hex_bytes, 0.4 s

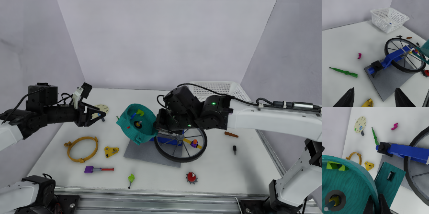R -5 428 387, -57 67 46, 80 58 16, 8. L -234 422 442, 70 44 57, 69 -21 -69, 48. Camera 666, 2 66 75, 100 -2 0

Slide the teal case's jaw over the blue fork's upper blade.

7569168645CA79B561FFF6697957B17955A3A577ED
